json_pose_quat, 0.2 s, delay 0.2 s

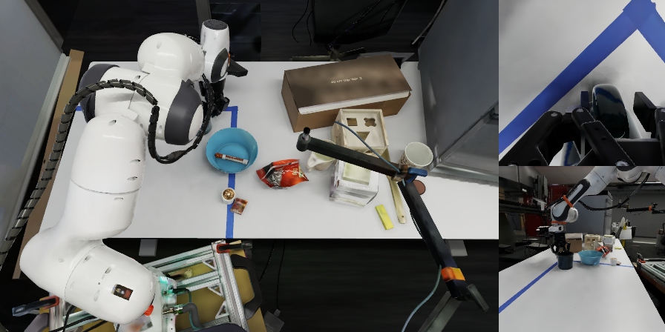R 570 -334 46, -9 13 -99, -89 -46 2, 49. Camera -167 -259 1012, 43 -13 -89, -28 -96 0
{"arm": {"position": [0.570, -0.334, 0.046], "rotation": [0.033, -0.853, 0.516, 0.074], "gripper": 0.049}}

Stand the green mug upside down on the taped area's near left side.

{"arm": {"position": [0.575, -0.336, 0.040], "rotation": [0.036, -0.854, 0.516, 0.064], "gripper": 0.000}}
